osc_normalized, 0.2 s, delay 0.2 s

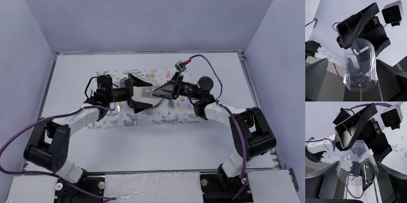R 308 -19 250, 22 97 11, 47 0 -88, 61. L 302 8 235, 22 -96 -16, 54 -2 84, 88. Camera -164 11 949, 52 -2 -85, -3 -100 1

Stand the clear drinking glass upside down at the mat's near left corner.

[0.000, 0.000, 0.000, 0.000, 0.000, 0.000, 0.55, 0.002, 0.000, 0.007, -0.001, -0.007, -0.004, -0.97]
